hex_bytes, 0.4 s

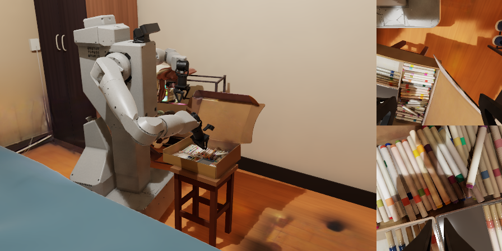R 93 796 1805, 34 90 27, 62 0 -79, 13. L -42 576 2059, -4 100 -3, 34 4 94, 89. Camera 877, 0 34 94, 100 0 0

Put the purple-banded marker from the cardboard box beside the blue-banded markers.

99190087C78482790BDAF800800800800800800033
